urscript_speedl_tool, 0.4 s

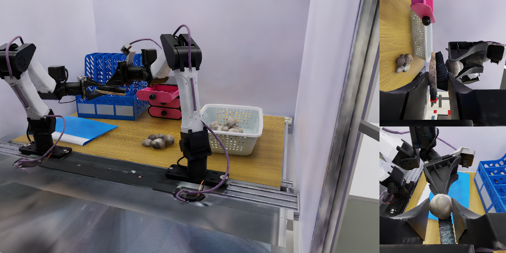R -330 252 1170, -99 1 17, 17 5 98, 39. L -372 290 1182, 95 3 32, 2 -100 2, 33. Camera 493, 0 36 93, 100 0 0

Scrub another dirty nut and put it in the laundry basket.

speedl(in_tool([-0.041, 0.001, -0.138, -0.24, -0.06, 0.13]), a=5) # right
rq_move(255) # right
speedl(in_tool([-0.001, 0.000, 0.000, 0.00, -0.01, 0.00]), a=5) # left
rq_move(255) # left
